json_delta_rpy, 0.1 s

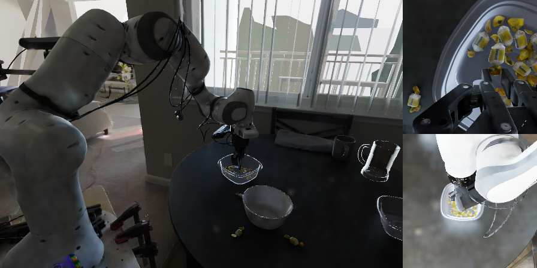R 646 106 46, -6 -4 -100, 87 49 -7, 17. Camera 52 -502 585, 51 76 -41, 83 -55 0

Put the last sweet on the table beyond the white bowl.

{"arm": {"position": {"x": 2.6, "y": -9.6, "z": 15.6}, "rotation": {"roll": 0.3, "pitch": 0.1, "yaw": 5.5}, "grip": 0.00}}
